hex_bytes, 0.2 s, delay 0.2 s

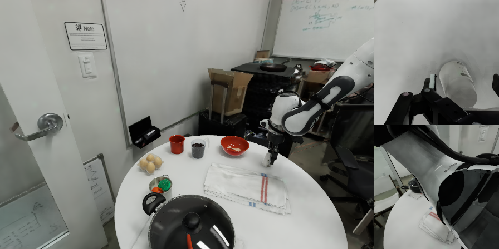R 429 575 741, 0 100 -4, -30 -3 -95, 75. Camera 617, 0 45 89, 100 -1 0

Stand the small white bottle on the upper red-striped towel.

8008008007FD7FC7F1277
